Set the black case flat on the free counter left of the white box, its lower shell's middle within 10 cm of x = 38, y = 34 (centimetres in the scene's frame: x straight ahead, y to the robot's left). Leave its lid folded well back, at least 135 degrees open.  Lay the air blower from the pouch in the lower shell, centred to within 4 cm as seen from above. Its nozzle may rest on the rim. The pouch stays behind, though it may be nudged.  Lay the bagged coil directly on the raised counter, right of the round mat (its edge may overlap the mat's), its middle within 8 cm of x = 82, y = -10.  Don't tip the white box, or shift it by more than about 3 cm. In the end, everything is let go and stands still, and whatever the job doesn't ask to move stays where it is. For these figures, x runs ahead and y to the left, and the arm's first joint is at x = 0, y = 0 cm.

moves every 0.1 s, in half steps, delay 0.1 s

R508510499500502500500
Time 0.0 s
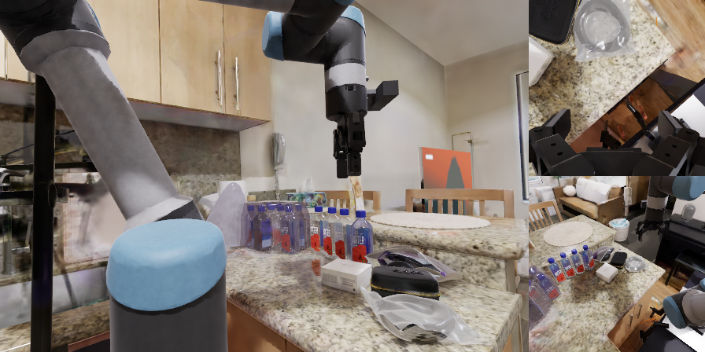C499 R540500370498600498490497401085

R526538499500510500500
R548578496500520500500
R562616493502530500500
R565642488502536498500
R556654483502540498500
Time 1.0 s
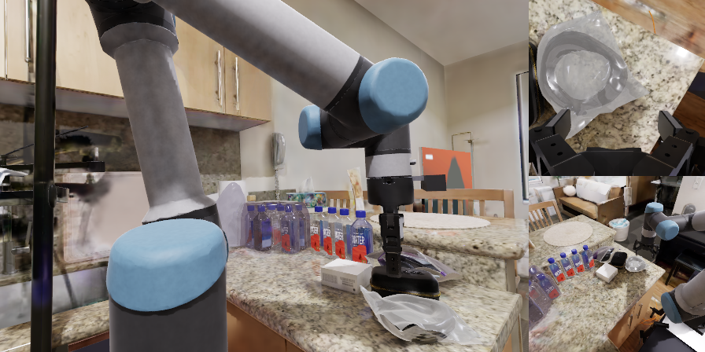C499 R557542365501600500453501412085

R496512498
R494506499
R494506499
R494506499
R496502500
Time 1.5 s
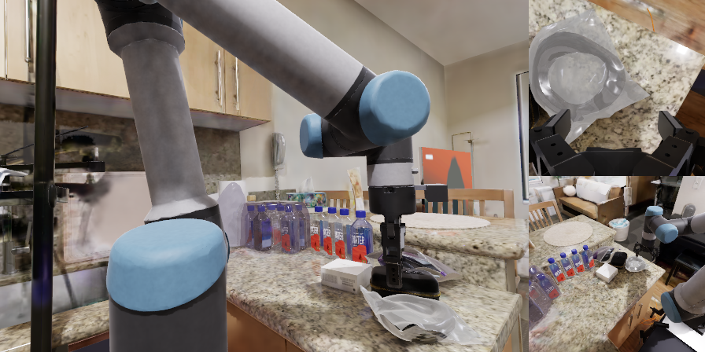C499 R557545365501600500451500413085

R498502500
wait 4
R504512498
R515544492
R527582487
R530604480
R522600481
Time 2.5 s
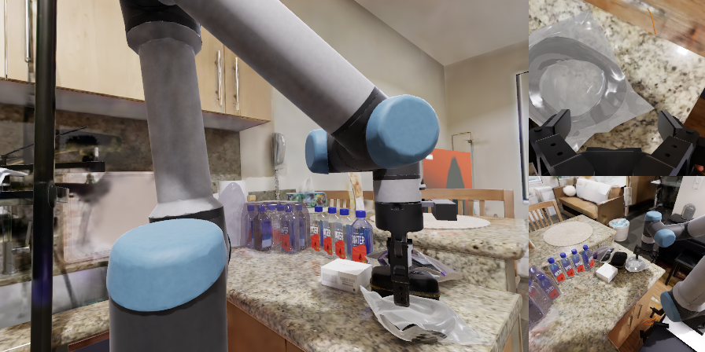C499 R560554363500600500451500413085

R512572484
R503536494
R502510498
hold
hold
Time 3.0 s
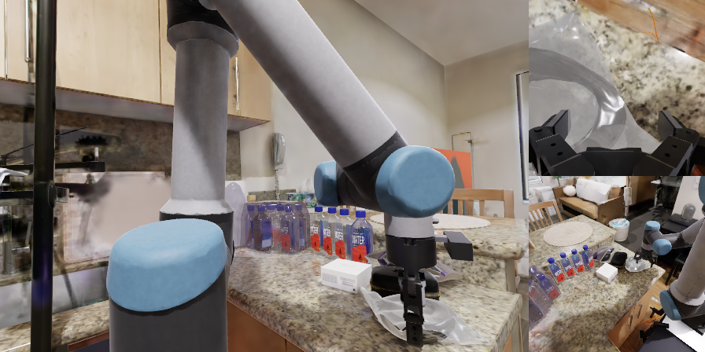C499 R562566361500600500451500413085

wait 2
R500500500500500500460
R500500500500500500460
R500500500500500500460
R500500500500500500460
R500500500500500500460
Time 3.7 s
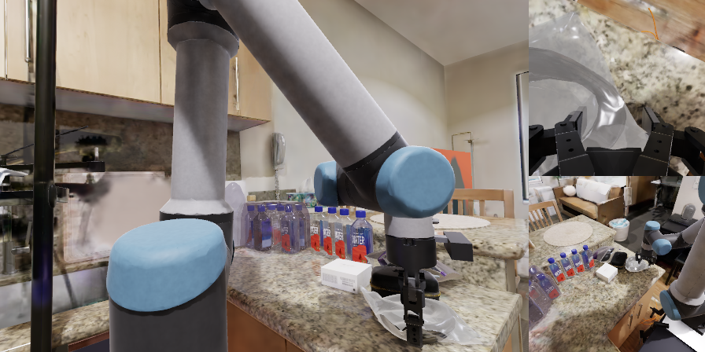C499 R562566361500600500451500413049

R500500500500500500460
R500500500500500500470
R500500500500500500475
R500500500500500500475
R500500500500500500475
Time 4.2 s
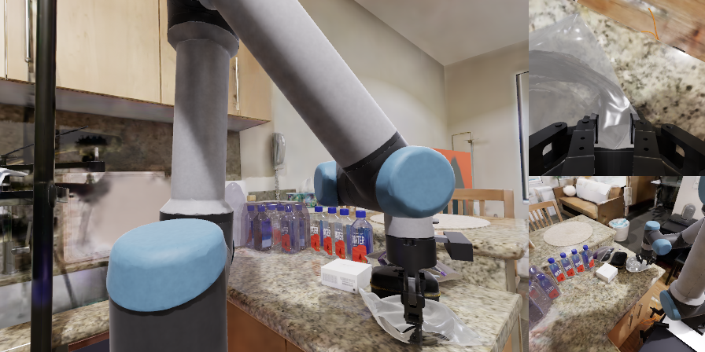C499 R562566361500600500451500413026

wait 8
R504488498
R509454495
R513408490
R511368489
R501354488
R491366489
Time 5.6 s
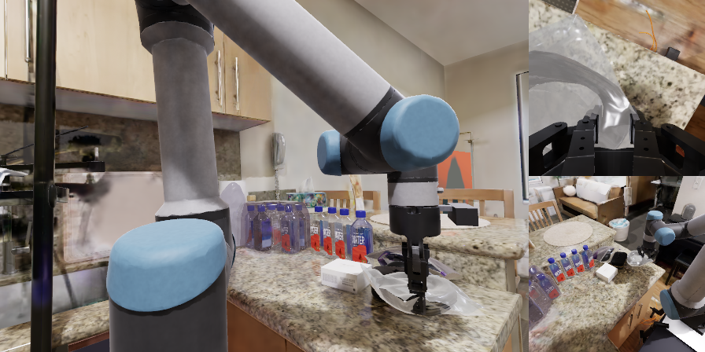C499 R563550359499600500451500413025

R489406491
R495452495
R502484498
R502494500
R502496500
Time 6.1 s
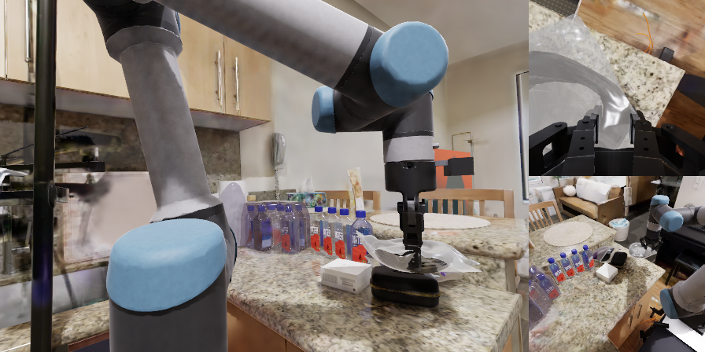C499 R562535358500600500451500413025

R502496500
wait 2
R506496501
R525486507500504500490
R550476518500506500490
R578464531500510500490
R598460545500512502490
R617456557500514502490
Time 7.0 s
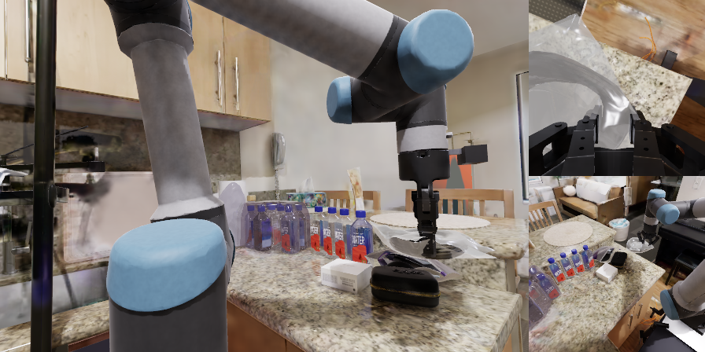C499 R572529362501600500447500415025

R631460569500516502490
R641464582500516500490
R642472596500518500490
R641482606500518500490
R634494613498518502490
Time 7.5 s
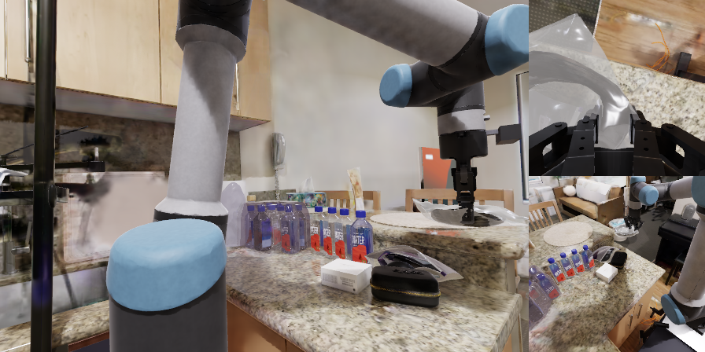C499 R603520379501600500436501423025

R627504618498518502490
R613514622498518502490
R599522619500518502490
R580530611500516502490
R564530599500512500490
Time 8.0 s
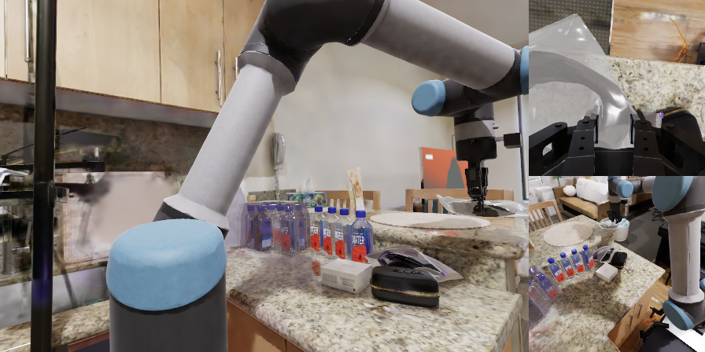C499 R630521404500600500426500433025

R548530585500510500490
R532526565498508502490
R517520540
R504514520
R501510506
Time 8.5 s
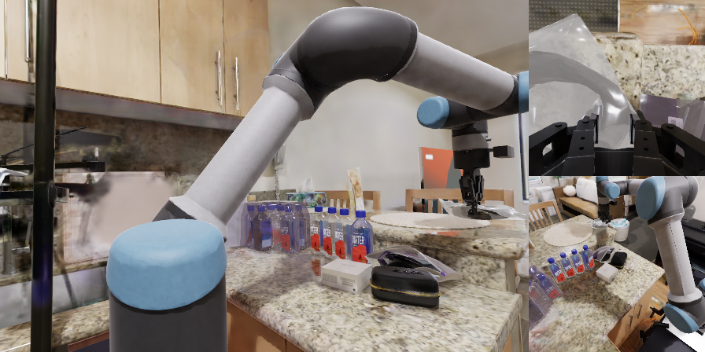C499 R639525419500600500421500438025

R498508504
R498508504
R498508502
R498508502
R498506502
R498504502
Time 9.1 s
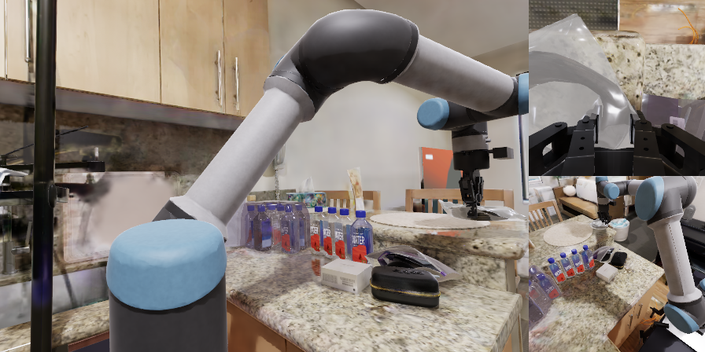C499 R639525420500600500421500438025

hold
hold
R500522500
R500560500
R498576500
R498552500
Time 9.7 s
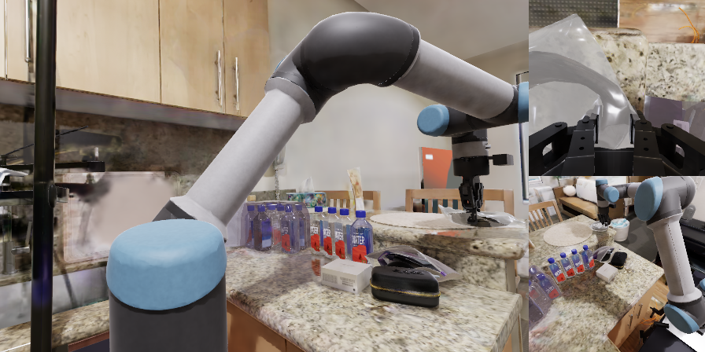C499 R639532420500600500422499438025

R498518500
R500502498
hold
hold
R500500500500500500540
R500500498500500500540
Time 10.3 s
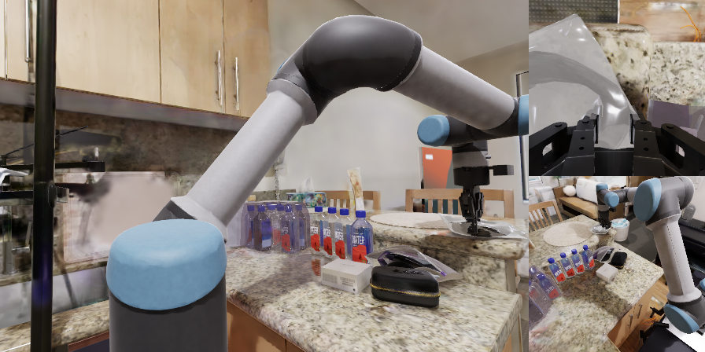C499 R639536420500600500422500438025

R500500498500500500540
R500498500500500500532
R502496500500500498520
R500496500500500498509
R500486500
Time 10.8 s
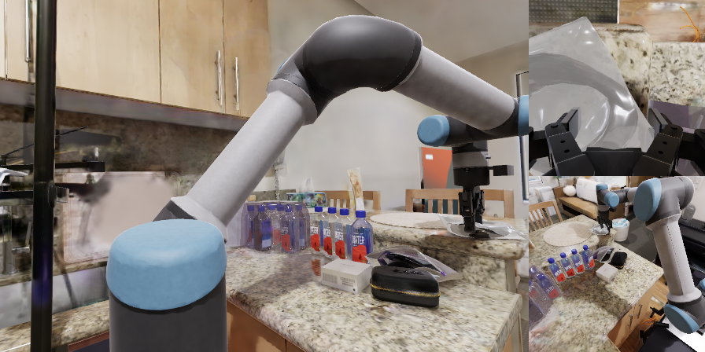C499 R639536420500600499422499438066

R500472502
R500462502
R500460502
R500466502
R500464502
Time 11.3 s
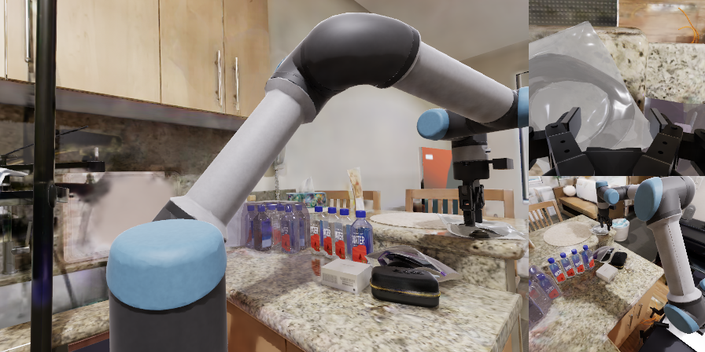C499 R639531420500600499422499438066

R500462502
R500456502
R502458502
R500462502
R500474502
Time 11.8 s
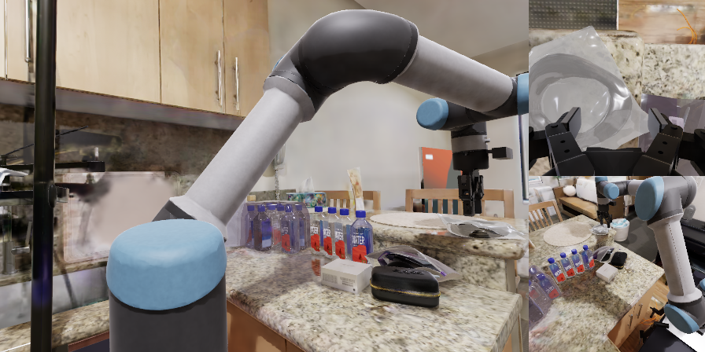C499 R639525420500600499422499438066

R500484502
R502490502
R500490502
R500492502
R500492502
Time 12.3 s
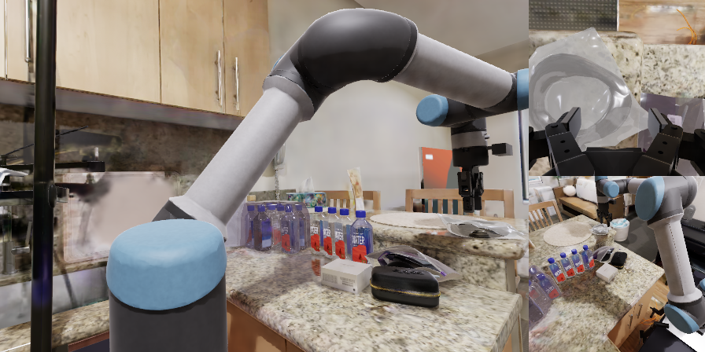C499 R639523420500600499422499438066

R500494502
hold
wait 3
R494500499
R477502493502504500500
R450504486502510500500
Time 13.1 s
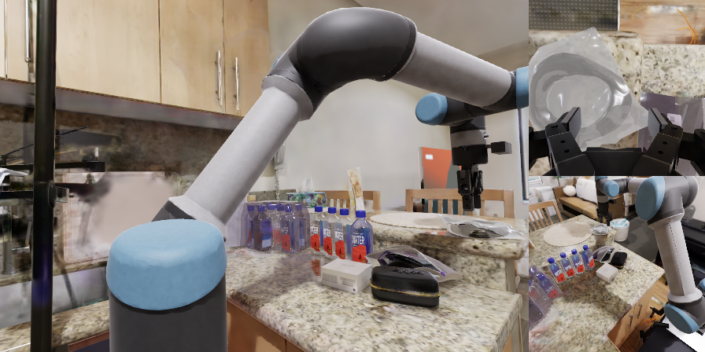C499 R638522420500600500421500438066

R421508477500514502500
R396514470500518502500
R375520462500518500500
R358526456500520500500
R352532453500520500500
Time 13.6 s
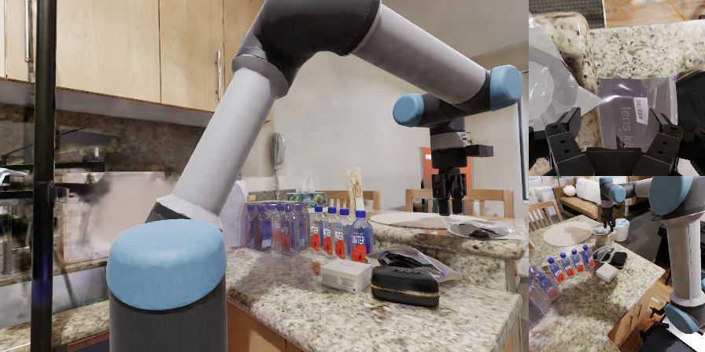C499 R617524414500600500415500448066

R349540451500522500500
R357542452500520500500
R374540456500516500500
R401532465500512500500
R437524479500508500500
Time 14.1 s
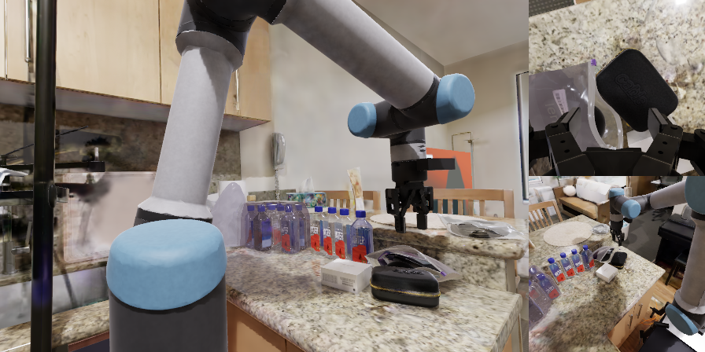C499 R586532403500600500408500461066

R471514491
R492506497
R496504498
R498504498
R498506498
R498504498
R498504498
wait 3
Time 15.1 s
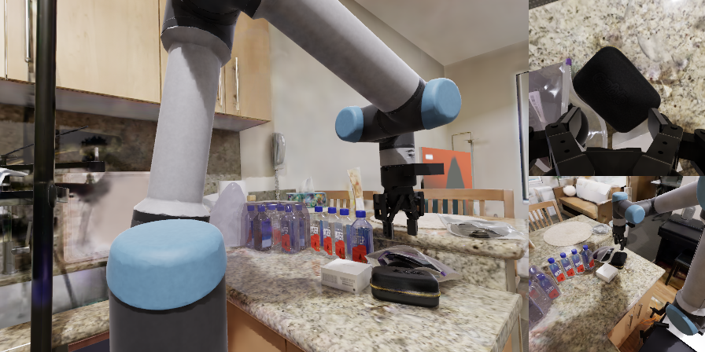C499 R580534402500600500407500464066

hold
R502538500
R500606498
R498632496
R496588496
R500528498
hold
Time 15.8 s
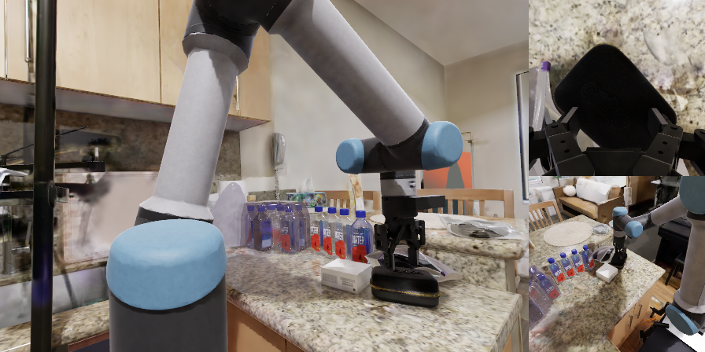C499 R580552401500600500407500463066

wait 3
R500508500
R500514500
R500520500
R500520500
R500514500
R500506500
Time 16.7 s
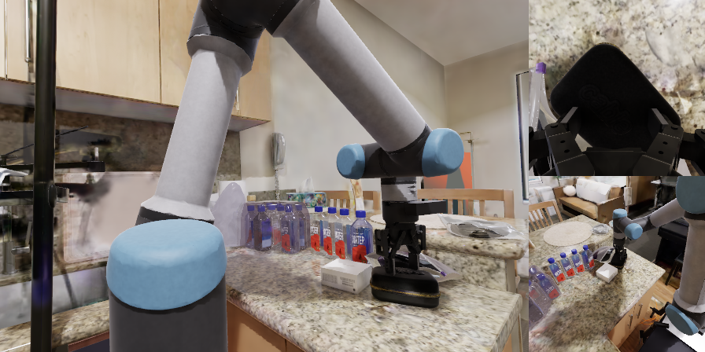C499 R580555401501600500407501463066

R493504489
R487504477
R486502467
R488502467
R493500477
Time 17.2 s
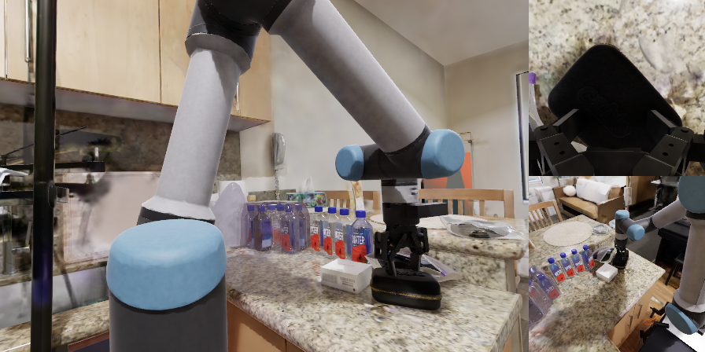C499 R579555398500600500407500463066

R497500478
R503498473
R503498473
R507498475
R513498476
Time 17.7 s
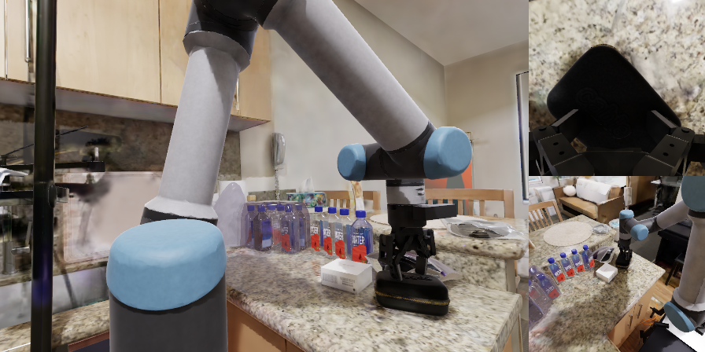C499 R579555392500600500407500463066

R515498476
R515498476
R518498478
R518498478
R518498478
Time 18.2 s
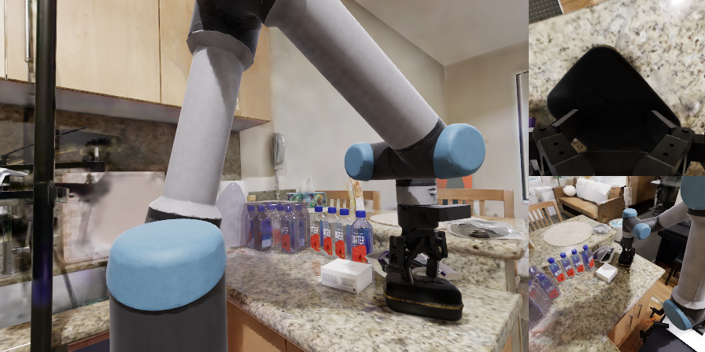C499 R582555387500600500407500463066

R517498476
R517500476500498500500
R520500478
R519500476
R520500478
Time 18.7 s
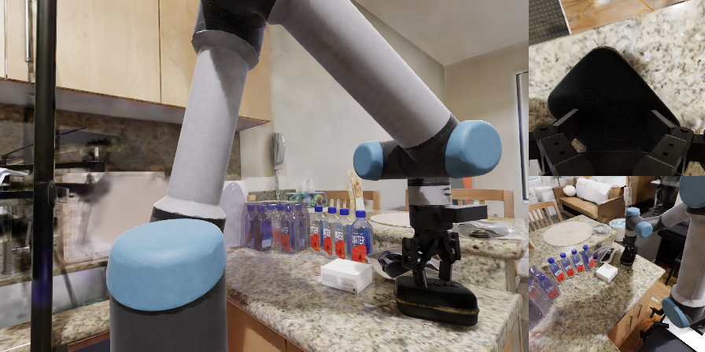C499 R586555382500600500407500463066

R517500476
R520500478
R518500478
R520500478
R519500476
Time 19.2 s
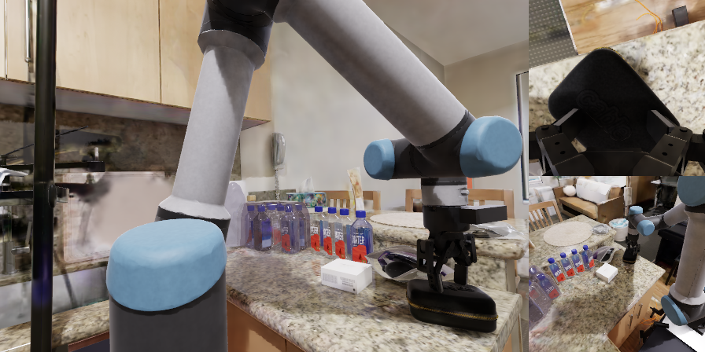C499 R590555377500600500407500463066

R519500476
R518500478
R518500478
R518500478
R513500486
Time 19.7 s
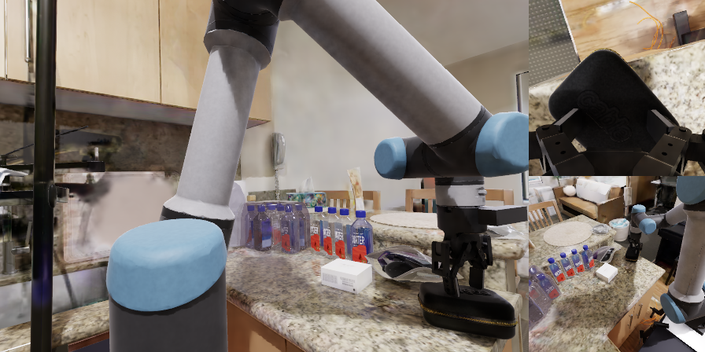C499 R594555372500600500407500463066

R511500489500498500500
R511502487
R512502482
R512500484
R511500489
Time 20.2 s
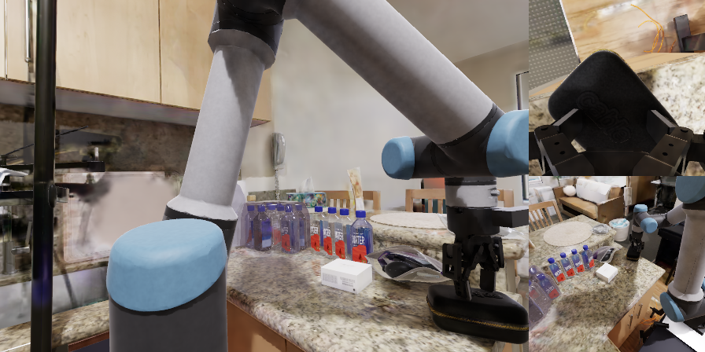C499 R596555368500600500408500462066

R507500493
R504500498
R502488500
R502478500
R502468500500500500519
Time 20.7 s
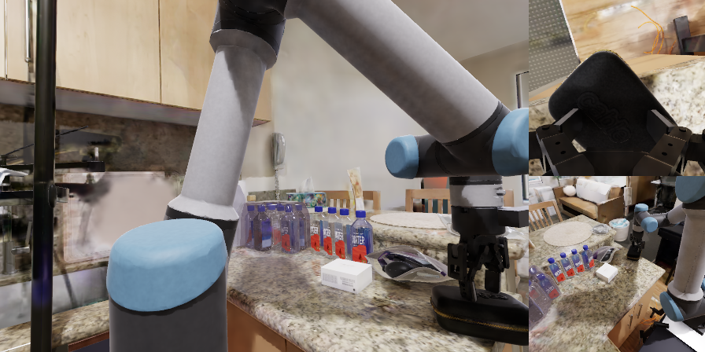C499 R597555367500600500408500462066

R502464500500500500519
R504470500500500500518
R504482500500500498506
R504492500
R504494502
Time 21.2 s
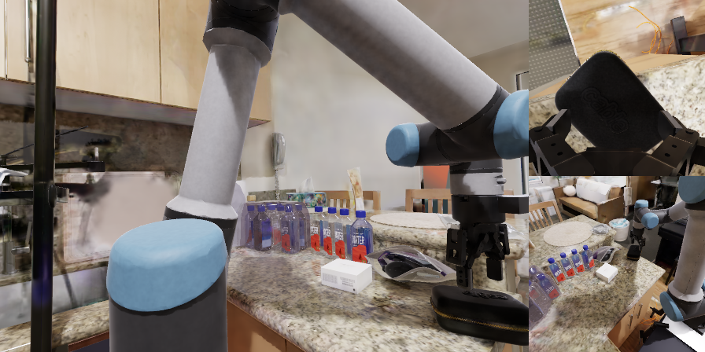C499 R597550367499600500408499462085

R502494502
R502494502
R500496500
hold
hold
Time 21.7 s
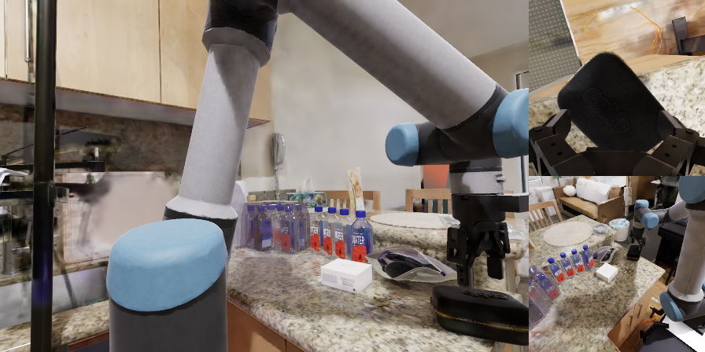C499 R597549367500600500408500462085

hold
R502500498500500502500
R509500493501504510500
R516498484504508518500
R525498477507514527500
R529496468510518533500
R532492462511520539500
R529486458513522541500
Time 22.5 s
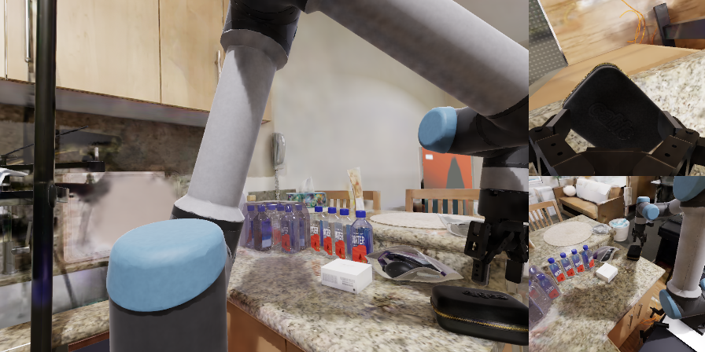C499 R602548363483598505406485469085

R527480457513524541500
R525476457513524539500
R521474459512522537500
R518474466512520531500
R513480472509516525500
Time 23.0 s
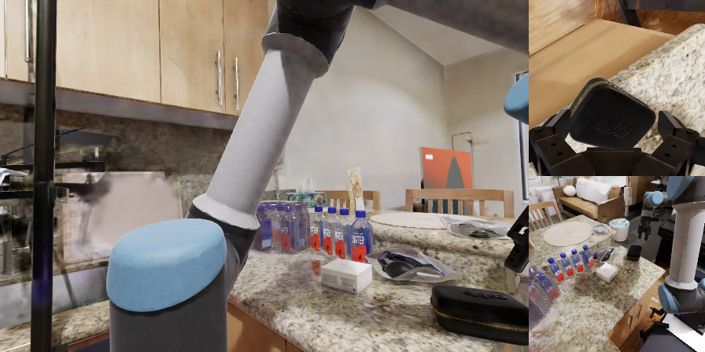C499 R607542353457588519410460483085

R508488483506510515500
R505498491503506508500
R502504498
R502506498
R500504498
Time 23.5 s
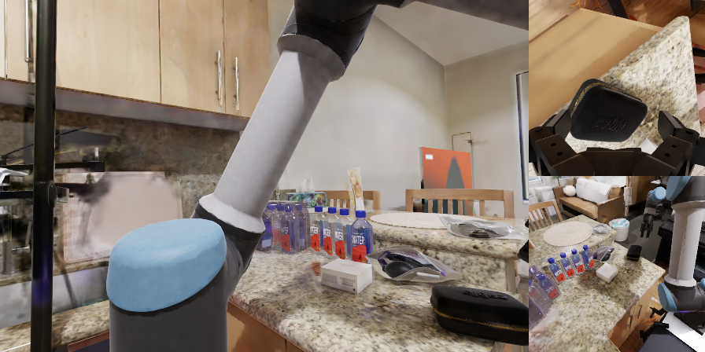C499 R608539351451583525413452487085

R500504498
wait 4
R498508500501502506500
R492522503506512517500
R484540504514524535500
R478552505520538552500
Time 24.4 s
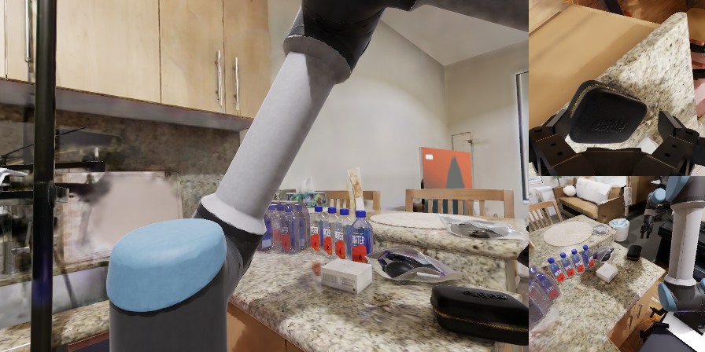C499 R607542351446579529416447489085

R480558504524548566500
R489558505523556576500
R498552502524560582500
R512546499522558582500
R521542491519554578500
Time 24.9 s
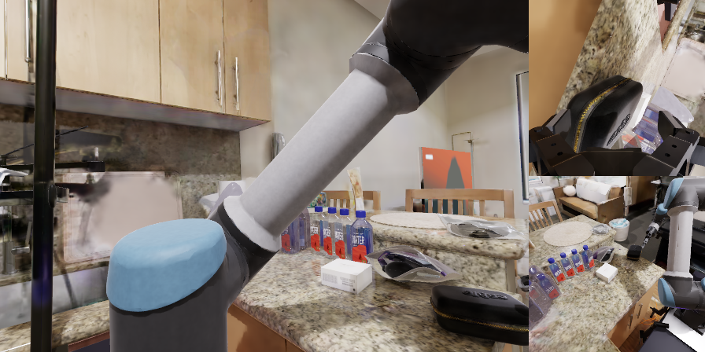C499 R604555352433535565455411503085

R529538489514546569500
R527530487510536555500
R521518491506522536500
R509508495504510516500
R504502500
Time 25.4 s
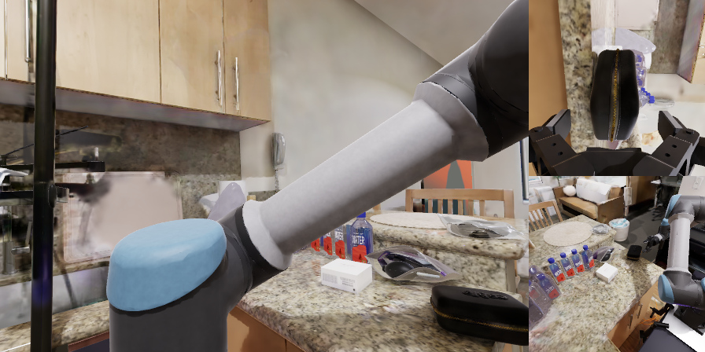C499 R609562350448501585499400500085

hold
hold
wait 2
R487500524
R462500567
R448498587
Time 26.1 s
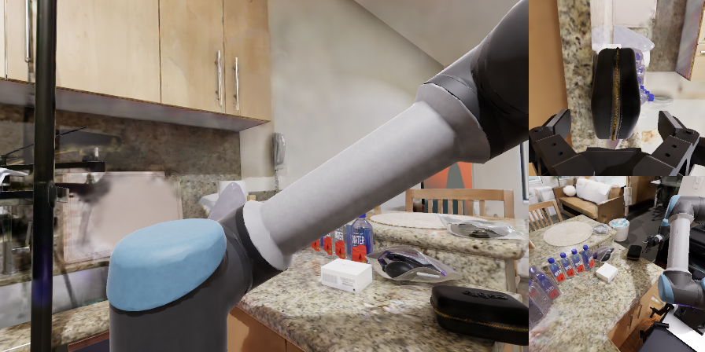C499 R608562352448500586500400500085

R465494559
R488494520
R500496502
R500496502
hold
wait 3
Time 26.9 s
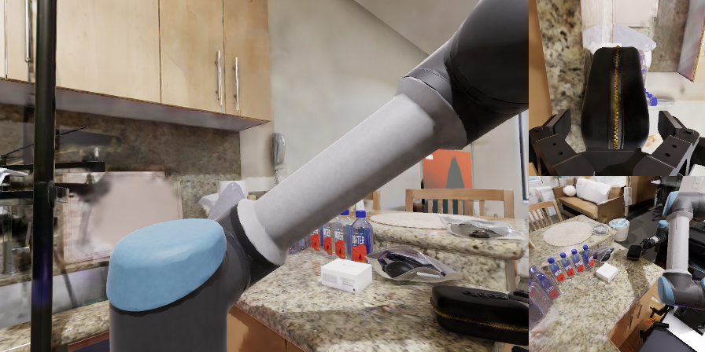C499 R602562361448500586500400500085

hold
R500500500500500500460
R500500500500500500460
R500500500500500500460
R500500500500500500460
R500500500500500500460
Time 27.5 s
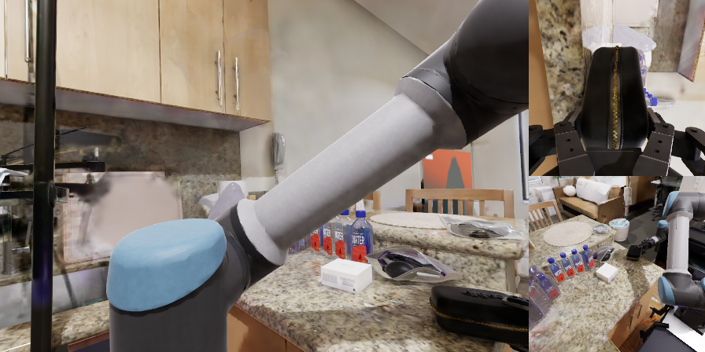C499 R602562361448500586500400500056

R500500500500500500460
R500500500500500500460
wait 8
R500488500
R500476500
R500470500
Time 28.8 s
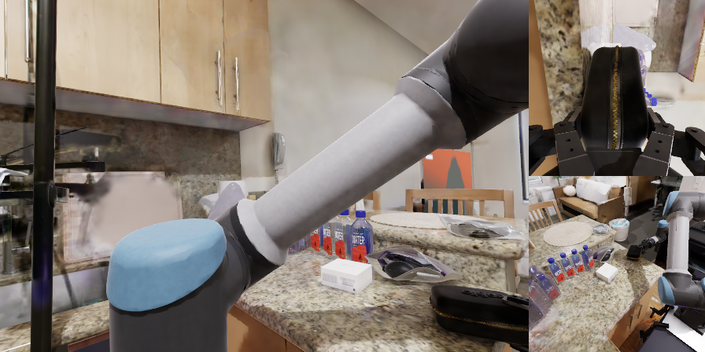C499 R602561361448500586500400500056

R498470500495500509490
R496468500490500517490
R496466500487500524490
R498476500490500515490
R496478500486500522490
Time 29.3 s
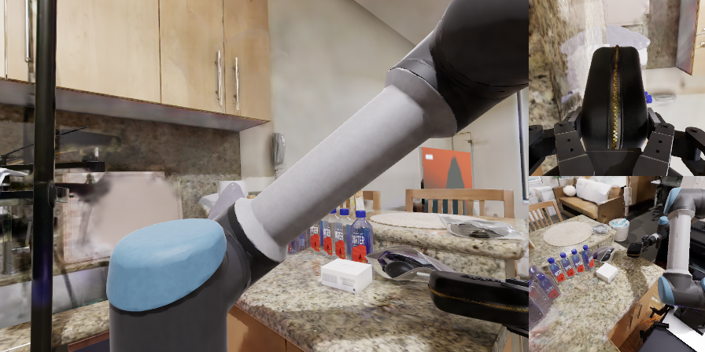C499 R602554361448500586509401505056

R494476503481500528490
R492470503476500539490
R492470503476500539490
R492470503477500541490
R492470503477500541490
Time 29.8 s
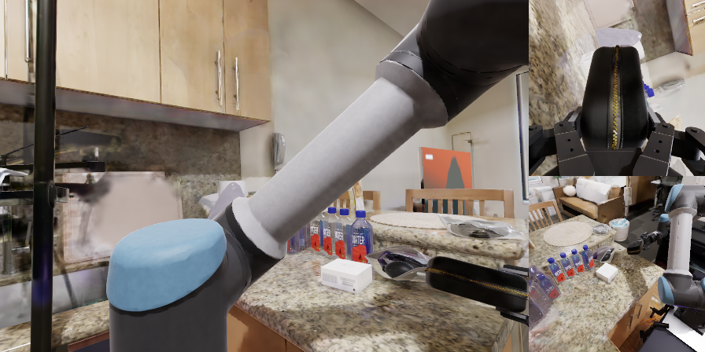C499 R601548362448500586533408520056

R494470503476500539490
R494470503476500539490
R494470503476500539490
R492470503477500541490
R492470503476500539490
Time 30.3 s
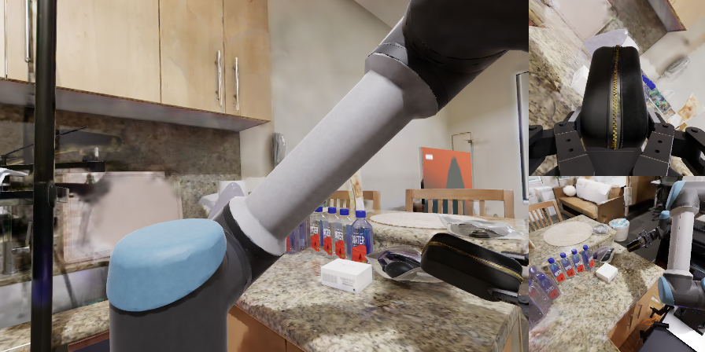C499 R599542362448500586559427536056

R492470503476500539490
R492470503476500539490
R492470503476500539490
R492470503476500539490
R492470503476500539490
